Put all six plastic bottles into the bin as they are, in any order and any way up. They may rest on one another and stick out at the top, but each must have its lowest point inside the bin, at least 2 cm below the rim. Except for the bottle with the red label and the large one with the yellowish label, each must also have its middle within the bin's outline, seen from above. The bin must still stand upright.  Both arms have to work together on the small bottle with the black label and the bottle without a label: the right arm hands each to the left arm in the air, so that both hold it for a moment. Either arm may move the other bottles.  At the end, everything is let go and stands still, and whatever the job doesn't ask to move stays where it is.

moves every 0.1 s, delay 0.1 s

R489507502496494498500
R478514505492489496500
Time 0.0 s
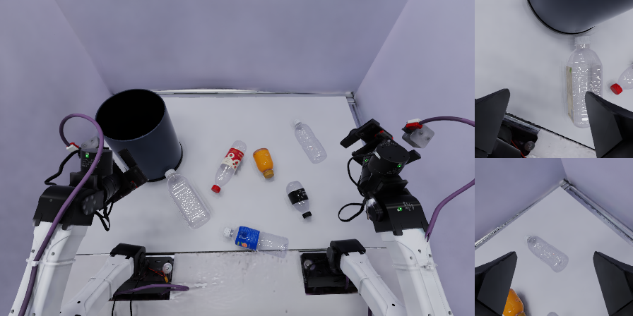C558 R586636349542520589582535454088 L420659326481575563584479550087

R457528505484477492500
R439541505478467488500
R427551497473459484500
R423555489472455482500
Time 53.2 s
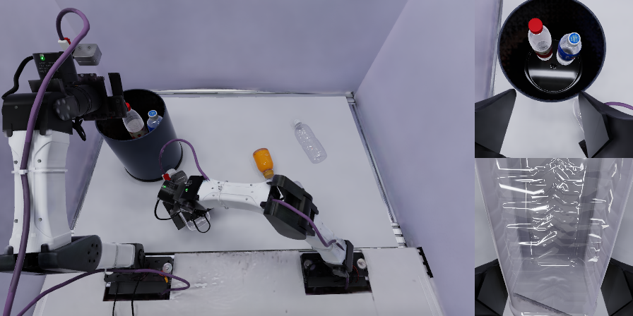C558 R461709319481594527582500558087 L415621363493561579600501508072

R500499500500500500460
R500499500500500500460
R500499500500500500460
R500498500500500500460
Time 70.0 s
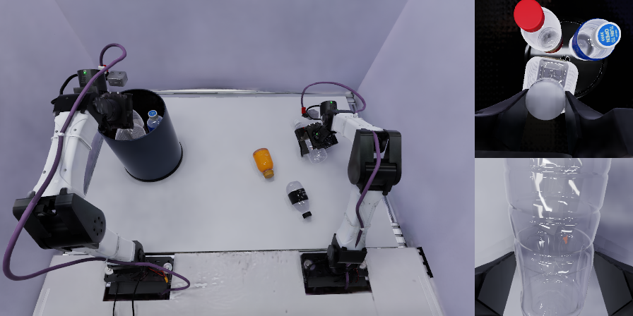C558 R573712388488594531593500536087 L409654376492576564600507503038

R500498501 L500502501
R500498501 L500502501
R500498501 L500502501
R500498501 L500502500
R500498501 L500502500
L500502500
L500502500
L500502500
L500502501
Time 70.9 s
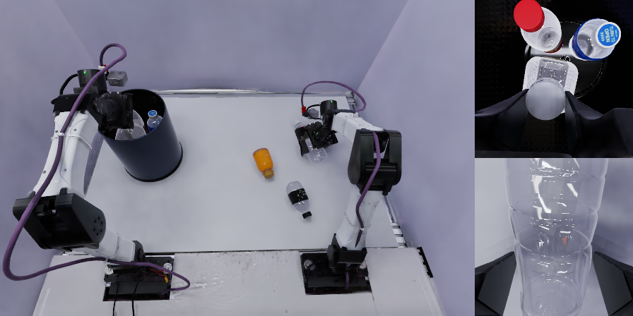C558 R573711389488594531593500536087 L409654376493576564600507503038

hold
L500502500
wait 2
R501500500500500500460 L500502500499499500520
R501500500500500500460 L500502500499500500520
R500500500500500500460 L500502500499500500519
R499500500500500500460
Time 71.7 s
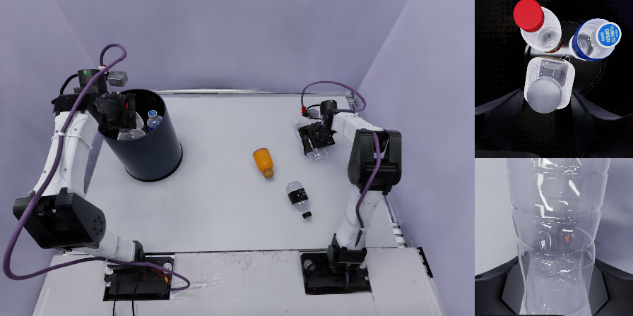C558 R573711389488594531593500536058 L409654377493577564600507503056

R499500500500500500460
R500500500500500500460
hold
R498488502503499500490 L502489497502500500500
R495477504506498500490 L503479493504500500500
R481458512513492502490 L508462490509500499500
R467440520520487505490 L512445487514500498500
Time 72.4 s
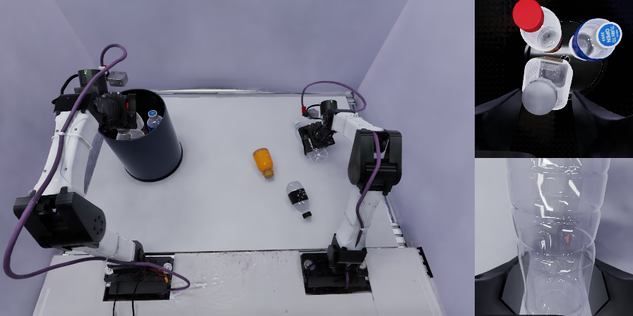C558 R573711388488594531593500536058 L409655377493577564600507503057

R444432523525479509490 L523426491522501492500
R426434524527472512490 L535413497528503488500
R414442519527467515490 L556425505527508477505
R409450514527464516490 L572441513524513470505
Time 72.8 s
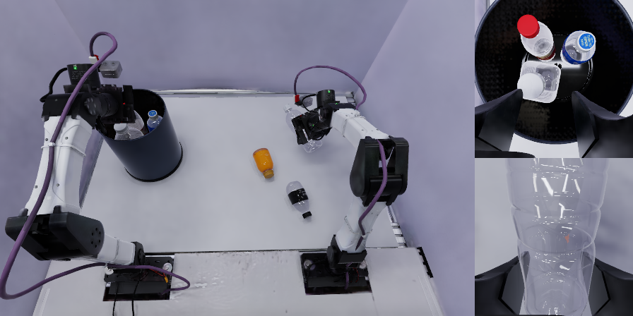C558 R560694393476586545586497551058 L414640375497567574600502503057

R408453505526462517490 L585464515516517463506
R407454497526461517490 L592477514510520460500
R408455486525460518490 L594491505502522459500
R409455479525459518490 L595500498497524459500
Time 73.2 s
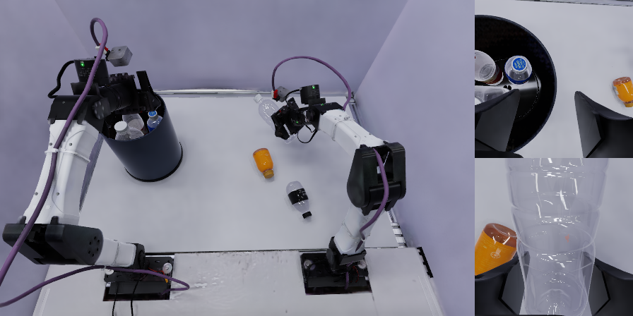C558 R535682394449571549565495575058 L436632379526553581595473487063

R417456473523462517490 L587502492493524462500
R425457471522464517490 L579504488491523466500
R441463474519471514490 L561499487492519473500
R455470477516476512490 L547495486494516478500
